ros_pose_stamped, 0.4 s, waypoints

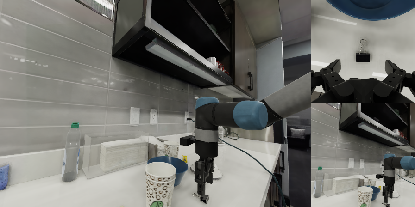R 514 38 44, -1 0 -100, 17 -98 0, 85. Camera 321 451 284, 75 -65 8, -66 -75 5
pose: {position: {x: 0.5140, y: 0.0377, z: 0.0445}, orientation: {x: -0.996, y: -0.087, z: 0.003, w: 0.002}}
gripper: {position: 0.0848}

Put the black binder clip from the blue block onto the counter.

pose: {position: {x: 0.5143, y: 0.0376, z: 0.1293}, orientation: {x: -0.996, y: -0.087, z: 0.001, w: 0.001}}
gripper: {position: 0.0849}
